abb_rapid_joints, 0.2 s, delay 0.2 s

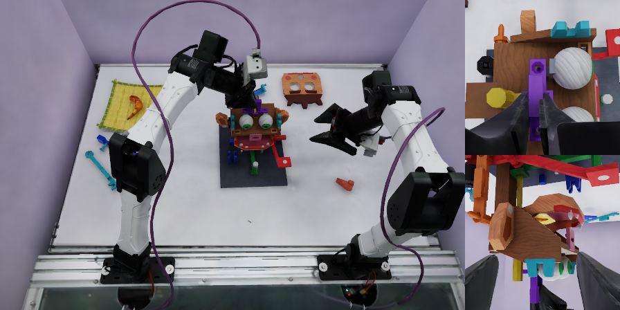R joints -2 91 84 -72 -28 109, 333 -203 203, 17 47 -87, -95 32 -2, 60. L joints -27 119 123 -54 49 43, 396 -23 249, 3 -86 -50, -100 -2 -2, 10. Camera -164 54 954, 49 -2 -87, -2 -100 1
T_ROB_R: MoveAbsJ [-2.1,90.9,84.2,-71.7,-28.5,109.1], vmax, fine, tool0;
T_ROB_R: g_MoveTo 60.0;
T_ROB_L: MoveAbsJ [-27.3,118.6,123.4,-54.1,49.1,43.3], vmax, fine, tool0;
T_ROB_L: g_MoveTo 9.8;

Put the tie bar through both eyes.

T_ROB_R: g_MoveTo 60.7;
T_ROB_L: MoveAbsJ [-27.3,118.3,120.1,-51.5,49.1,43.4], vmax, fine, tool0;
T_ROB_L: g_MoveTo 0.0;
